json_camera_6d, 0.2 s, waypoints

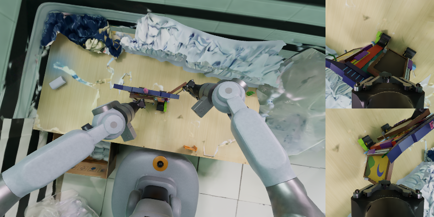R 98 -98 770, -34 -22 92, -65 -65 -40, 0. L -89 -39 769, 24 -29 93, -91 28 32, 0. Camera 987, -1 -6 -100
{"right": {"position": [0.098, -0.098, 0.770], "rotation": [-0.679, 0.731, -0.072, -0.653, -0.645, -0.396], "gripper": 0.000}, "left": {"position": [-0.089, -0.039, 0.769], "rotation": [0.350, 0.916, 0.194, -0.905, 0.278, 0.322], "gripper": 0.000}}

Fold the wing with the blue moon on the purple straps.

{"right": {"position": [0.061, -0.125, 0.773], "rotation": [-0.677, 0.732, -0.074, -0.654, -0.645, -0.397], "gripper": 0.000}, "left": {"position": [-0.089, -0.039, 0.768], "rotation": [0.353, 0.916, 0.192, -0.905, 0.282, 0.317], "gripper": 0.000}}
